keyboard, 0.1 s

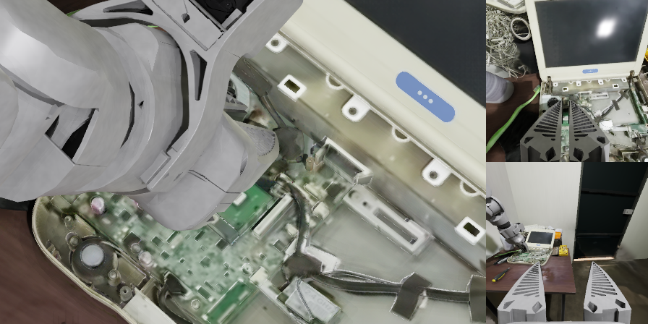R 43 591 -141, 57 34 75, 80 -3 -60, 119. L -4 768 333, 28 90 34, 71 5 -71, 15. Camera 804, 0 93 38, 100 1 0

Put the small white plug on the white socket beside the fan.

L> q1 x2
